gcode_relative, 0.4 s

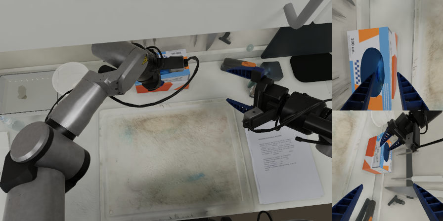R 441 -189 224, 61 66 -44, 50 10 86, 102. L 546 12 131, 24 -33 -91, -97 -3 -24, 45. Camera 168 30 869, 32 -3 -95, -10 -99 0

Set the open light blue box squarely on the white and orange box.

T1 G91 G1 X0.0 Y0.0 Z0.0 A0.0 B0.0 C0.0 S102.2
T2 G91 G1 X-27.8 Y19.9 Z43.4 A0.1 B-4.0 C0.0 S45.6
